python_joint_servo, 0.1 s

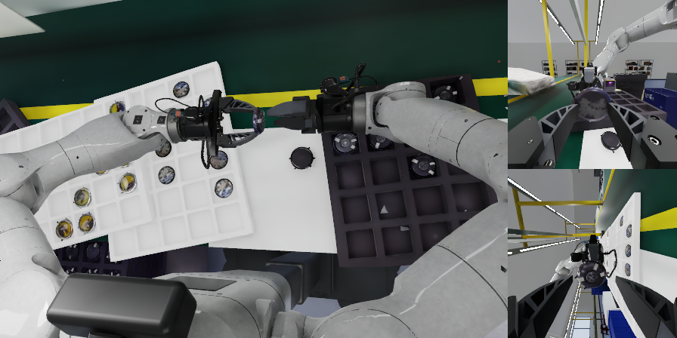R joints -11 -40 -39 -84 133 31 59, 361 -40 160, 0 100 0, 0 0 -100, 67. L joints 19 -40 27 -86 -77 -42 -45, 360 7 159, 1 -100 0, -100 -1 1, 53. Camera 143 -197 865, 15 27 -95, 4 -96 -27
right.servo_j([-0.197, -0.701, -0.683, -1.464, 2.330, 0.536, 1.038])
right.gripper.move(0.067)
left.servo_j([0.336, -0.705, 0.464, -1.509, -1.340, -0.726, -0.788])
left.gripper.move(0.053)

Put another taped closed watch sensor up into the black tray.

right.servo_j([-0.200, -0.736, -0.670, -1.480, 2.363, 0.517, 1.000])
left.gripper.move(0.036)
